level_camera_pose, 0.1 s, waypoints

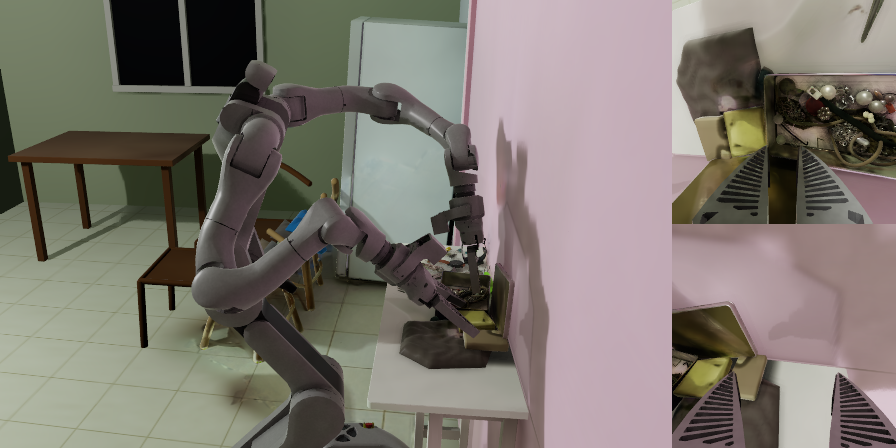R 290 679 1258, 77 63 4, 3 2 -100, 119. L 367 729 1518, 13 94 -31, 24 28 93, 37. Base. Camera 821, 0 34 94, 100 0 0
R572670565577563504503502400119 L592682629513594469524528593037 B500500500

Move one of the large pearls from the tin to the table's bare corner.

R573670565 L593684628512593465523531592022
